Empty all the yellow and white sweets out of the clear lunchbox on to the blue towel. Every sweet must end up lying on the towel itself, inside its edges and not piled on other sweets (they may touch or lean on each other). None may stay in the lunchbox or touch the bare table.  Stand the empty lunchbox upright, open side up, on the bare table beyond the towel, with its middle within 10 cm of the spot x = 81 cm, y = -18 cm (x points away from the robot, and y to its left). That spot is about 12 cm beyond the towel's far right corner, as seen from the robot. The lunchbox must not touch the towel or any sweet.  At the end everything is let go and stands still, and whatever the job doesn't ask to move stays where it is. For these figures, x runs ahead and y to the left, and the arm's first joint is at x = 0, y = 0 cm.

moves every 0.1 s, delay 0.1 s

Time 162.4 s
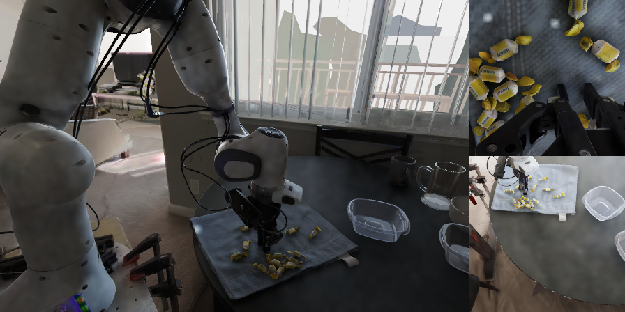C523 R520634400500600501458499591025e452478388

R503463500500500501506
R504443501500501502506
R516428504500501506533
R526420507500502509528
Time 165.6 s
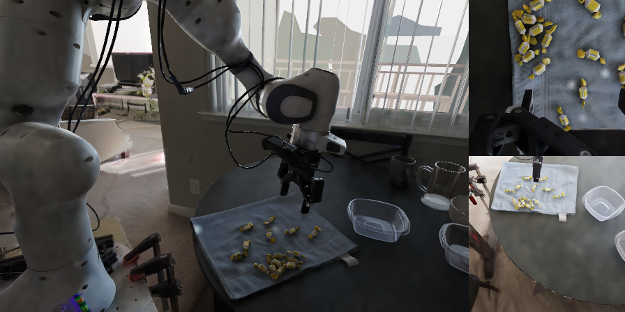C523 R538600402488599495458500591089e447471381

hold
hold
hold
hold
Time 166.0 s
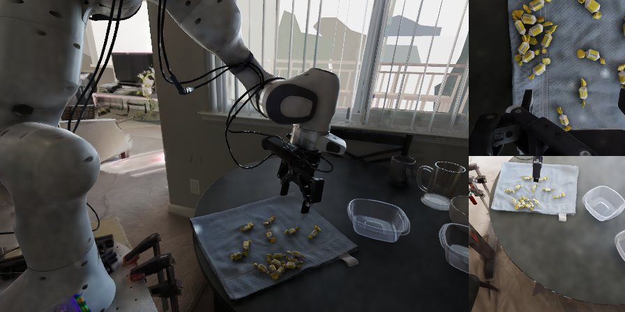C523 R538600402487599495458500591089e447471381

hold
hold
hold
hold
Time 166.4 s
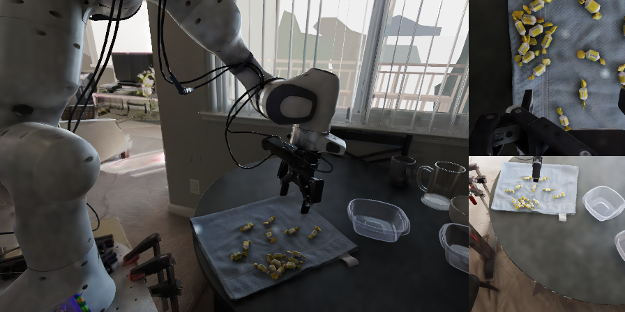C523 R537601401487599495458499591089e447471381

done
